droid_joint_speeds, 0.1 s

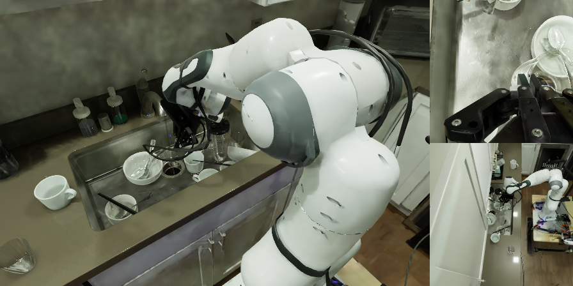R joints -7 -2 0 -133 33 131 58, 526 15 69, 13 40 -91, 99 3 16, 7. Camera -89 264 705, 61 -40 -69, -55 -83 0

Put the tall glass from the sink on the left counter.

[0.28, -0.20, 0.20, 0.14, -0.09, -0.48, -0.25, 1.00]
